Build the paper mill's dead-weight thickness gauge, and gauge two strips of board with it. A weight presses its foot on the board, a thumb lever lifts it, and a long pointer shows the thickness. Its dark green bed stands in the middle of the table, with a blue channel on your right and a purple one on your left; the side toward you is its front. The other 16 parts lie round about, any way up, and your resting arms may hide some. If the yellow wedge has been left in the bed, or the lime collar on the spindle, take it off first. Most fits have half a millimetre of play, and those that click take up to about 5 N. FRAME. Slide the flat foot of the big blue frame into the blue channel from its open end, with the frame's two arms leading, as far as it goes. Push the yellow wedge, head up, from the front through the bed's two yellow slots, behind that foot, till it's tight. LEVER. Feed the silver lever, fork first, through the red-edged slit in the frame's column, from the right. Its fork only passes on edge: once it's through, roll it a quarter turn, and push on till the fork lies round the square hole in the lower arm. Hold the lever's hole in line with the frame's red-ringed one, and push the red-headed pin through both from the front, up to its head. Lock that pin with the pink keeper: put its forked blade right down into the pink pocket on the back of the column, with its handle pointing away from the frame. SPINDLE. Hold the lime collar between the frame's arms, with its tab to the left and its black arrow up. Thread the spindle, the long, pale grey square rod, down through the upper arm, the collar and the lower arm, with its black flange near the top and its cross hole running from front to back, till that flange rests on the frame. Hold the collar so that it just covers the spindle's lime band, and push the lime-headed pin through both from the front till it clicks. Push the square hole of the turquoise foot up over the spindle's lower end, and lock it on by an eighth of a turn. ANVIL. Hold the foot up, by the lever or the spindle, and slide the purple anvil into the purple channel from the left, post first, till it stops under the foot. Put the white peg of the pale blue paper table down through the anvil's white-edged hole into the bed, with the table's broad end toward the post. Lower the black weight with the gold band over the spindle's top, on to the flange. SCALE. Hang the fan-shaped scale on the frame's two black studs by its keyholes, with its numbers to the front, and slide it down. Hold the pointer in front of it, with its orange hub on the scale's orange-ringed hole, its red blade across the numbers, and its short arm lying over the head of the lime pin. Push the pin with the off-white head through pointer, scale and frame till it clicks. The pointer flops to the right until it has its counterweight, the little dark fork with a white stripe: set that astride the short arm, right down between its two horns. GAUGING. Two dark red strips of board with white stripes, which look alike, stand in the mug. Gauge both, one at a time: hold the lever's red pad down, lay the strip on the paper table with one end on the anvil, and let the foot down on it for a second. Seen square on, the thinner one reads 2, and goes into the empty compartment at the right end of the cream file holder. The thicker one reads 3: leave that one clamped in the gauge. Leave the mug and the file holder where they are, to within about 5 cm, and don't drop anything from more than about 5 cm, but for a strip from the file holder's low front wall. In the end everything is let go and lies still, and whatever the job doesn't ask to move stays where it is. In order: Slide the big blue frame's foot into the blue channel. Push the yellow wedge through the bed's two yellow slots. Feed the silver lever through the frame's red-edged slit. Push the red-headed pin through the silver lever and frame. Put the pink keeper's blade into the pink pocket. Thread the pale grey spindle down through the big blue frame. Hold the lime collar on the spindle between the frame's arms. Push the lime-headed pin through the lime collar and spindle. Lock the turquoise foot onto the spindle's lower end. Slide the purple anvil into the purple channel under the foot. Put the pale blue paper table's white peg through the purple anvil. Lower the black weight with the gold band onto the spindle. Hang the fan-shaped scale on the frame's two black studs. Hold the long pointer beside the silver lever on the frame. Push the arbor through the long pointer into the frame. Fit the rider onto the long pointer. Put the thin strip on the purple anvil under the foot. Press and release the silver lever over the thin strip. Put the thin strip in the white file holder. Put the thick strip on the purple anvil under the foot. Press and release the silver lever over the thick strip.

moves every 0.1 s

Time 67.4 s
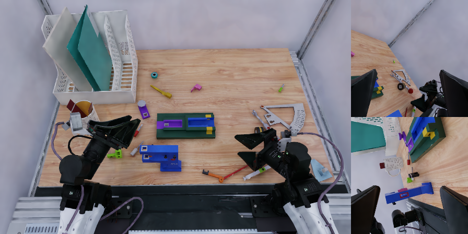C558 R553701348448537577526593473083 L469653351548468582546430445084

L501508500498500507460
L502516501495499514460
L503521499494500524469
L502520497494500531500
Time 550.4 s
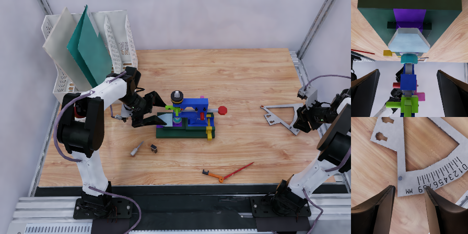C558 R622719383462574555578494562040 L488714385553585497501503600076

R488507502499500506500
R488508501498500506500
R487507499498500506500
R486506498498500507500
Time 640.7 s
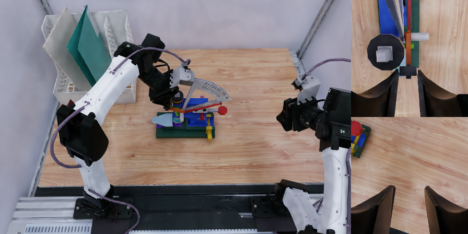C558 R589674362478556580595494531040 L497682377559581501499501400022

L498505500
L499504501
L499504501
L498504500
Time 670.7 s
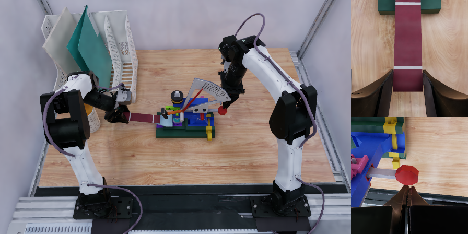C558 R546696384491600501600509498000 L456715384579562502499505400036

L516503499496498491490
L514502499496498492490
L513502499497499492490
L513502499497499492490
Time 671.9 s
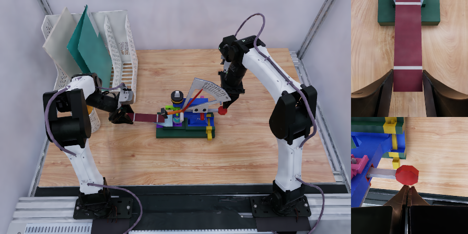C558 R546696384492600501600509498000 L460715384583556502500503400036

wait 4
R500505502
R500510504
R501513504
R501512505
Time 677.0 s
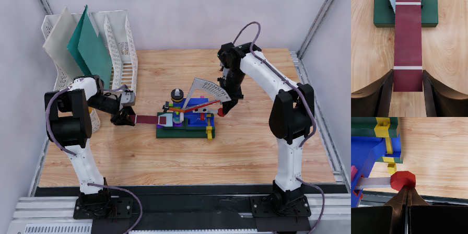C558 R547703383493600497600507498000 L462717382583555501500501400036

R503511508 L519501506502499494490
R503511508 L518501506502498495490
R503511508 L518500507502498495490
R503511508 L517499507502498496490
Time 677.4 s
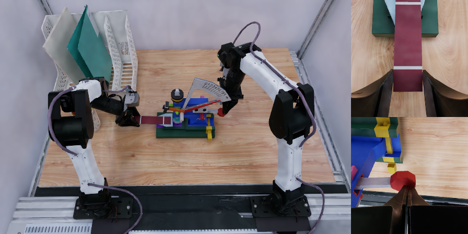C558 R547703383493600497600507498000 L467718382585552501501500400036

R503511508 L517498507503499497490
R503511508 L517498506503499497490
R503511508 L517497506503499497490
R503511508 L518498505503500497490
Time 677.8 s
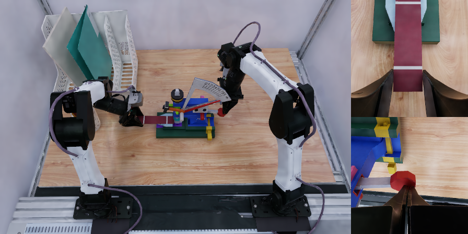C558 R547703383493600497600507498000 L471719383585552501501500400036

R503511509 L518498505503500497490
R503511508 L511498505503499497490
R503511508 L508497505503499497490
R503511508 L508497505503499498490
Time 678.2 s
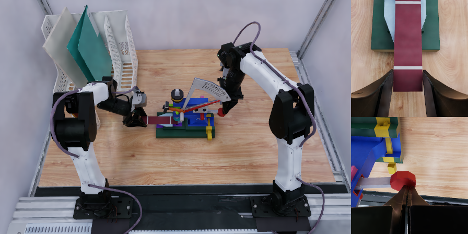C558 R547703383493600497600507498000 L474719382586551501501500400036

R503511508 L509498505503500498490
R503511508 L510498505503500497490
R503511508 L509499504503500497490
R503511508 L508499503502500497490
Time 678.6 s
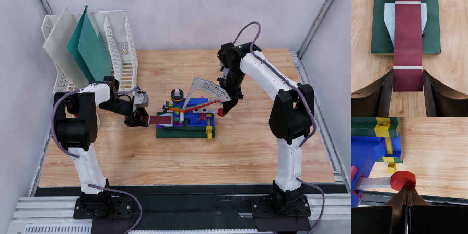C558 R547703383493600497600507498000 L475719383586551501501500400036

R503511508 L507499503502500498490
R503511508 L506498504
R503511508 L505498504
R503511508 L503498504503500498490
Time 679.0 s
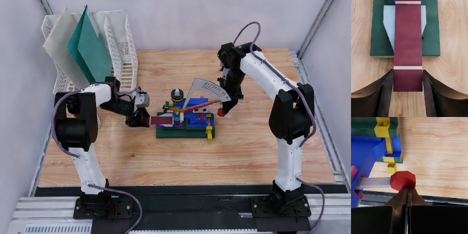C558 R547703383493600497600507498000 L476719382586550501501500400036

R503511508 L503498504503500498490
R503511508 L503498504503500498490
R503511508 L503498504
R503511508 L502498503
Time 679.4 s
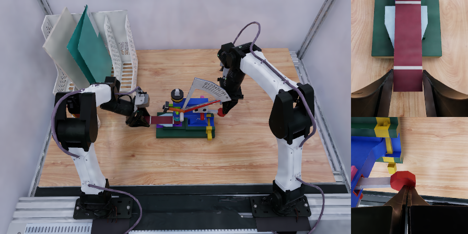C558 R547703383493600497600507498000 L476719383587550501501502400036

R503511508 L502498502
R503511508 L501498501
R503511508 L501498500
R503511508 L501498500
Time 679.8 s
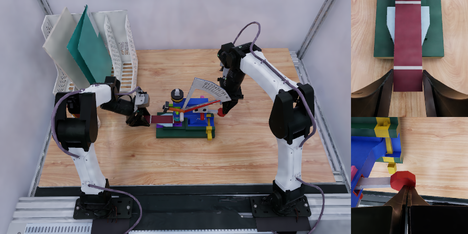C558 R547703383493600497600507498000 L477719384587550502501503400036

R503511508 L501498500
R503511508 L501498499
R503511508 L501498499
R503511508 L501498500
R503511508
R503511508
R503511508
R503511508
R503511508 L500500500499500501520
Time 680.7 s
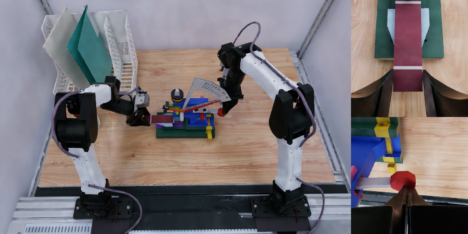C558 R547703383493600497600507498000 L477719384587549502501503400036

R503511508 L500500500499500501520
R503511508 L500500500499500501519
R503511508
R503511508
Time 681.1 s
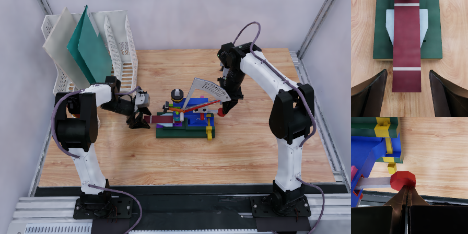C558 R547703383493600497600507498000 L477719383587549502501502400054

R503511508
R503511508 L499500502
R503511508 L499500502
R503511508 L499500502
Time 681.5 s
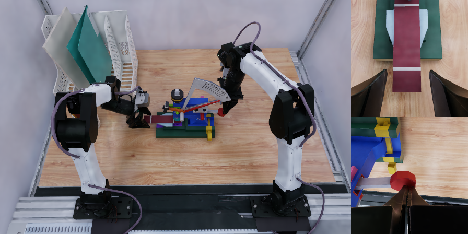C558 R547703383493600497600507498000 L477719383587549502501502400054

R503511508 L499501501
R503511508
R503511508
R503511508
R503511508
R503511508
R503511509
R503511508
R503511508
R503511508
R503511508
R503508507
R502504506501500499500
R502501506502501499500
R501498506502501500500
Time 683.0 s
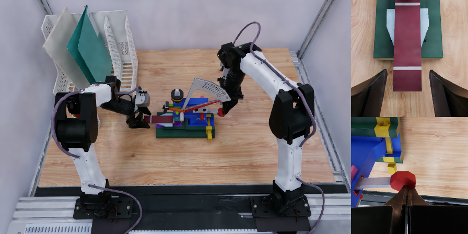C558 R547703383493600497600507498000 L477719383587550502501502400054

R501495506
R500491505
R500489505
R500488504502501501500
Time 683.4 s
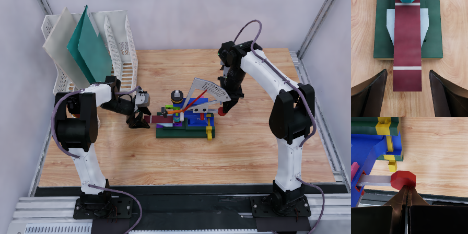C558 R547701383493600497600507498000 L477719383587550502501502400054

R500486506503501501500
R499482508504501502500
R499483509504501502500
R499487508504501502500
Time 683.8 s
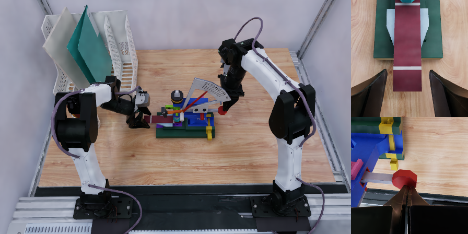C558 R547699383492600498600508498000 L477719383587550502501502400054

R500491506
R500493505
R500493506
R500493506
R500493506
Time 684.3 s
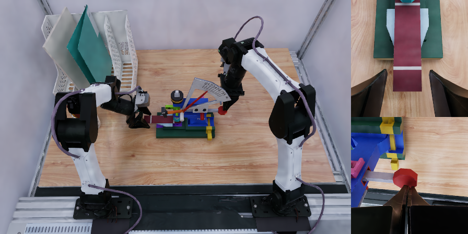C558 R547698384492600499600508498000 L477719383587550502501502400054

R500494505
R500497502
hold
hold
hold
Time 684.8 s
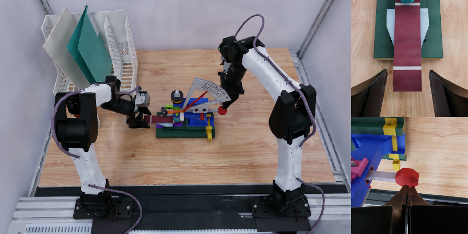C558 R546697385491600500600509498000 L477719383587550502501502400054

hold
hold
hold
hold
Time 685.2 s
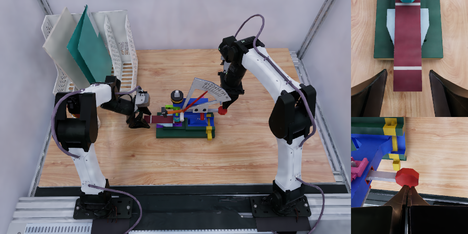C558 R546697385491600500600509498000 L477719383587550502501502400054

hold
hold
hold
hold
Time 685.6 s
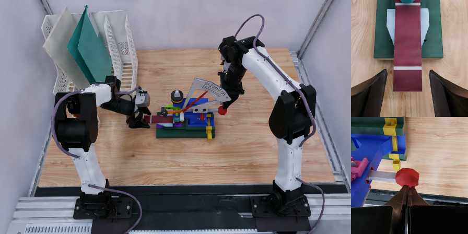C558 R546697385491600500600509498000 L477719383587550502501502400054

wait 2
R500504501
R500508502501499500500
R501510501
R501512501500499499500
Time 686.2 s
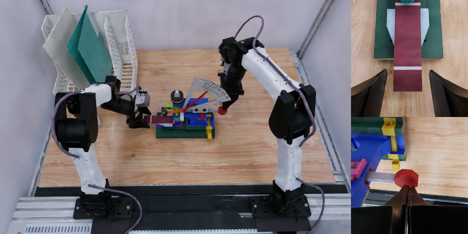C558 R546698384492600499600508498000 L477719383587550502501502400054

R501511502
R500510503
R501512503501499499500
R501512502
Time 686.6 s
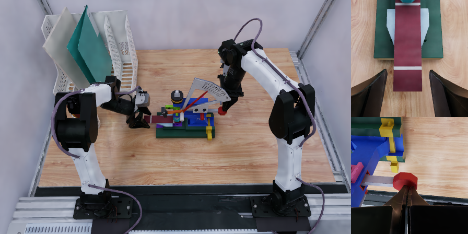C558 R547700384492600499600508498000 L477719383587550502501502400054

R501512503
R502513503501499498500
R502513503
R502513504
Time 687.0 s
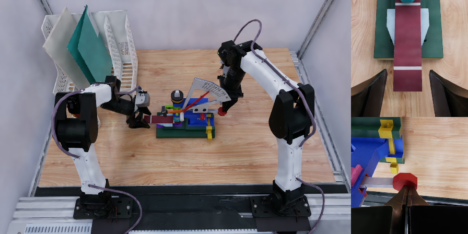C558 R547701384492600498600508498000 L477719383587550502501502400054

R503515503500499498500
R504517503
R504517502
R503517502
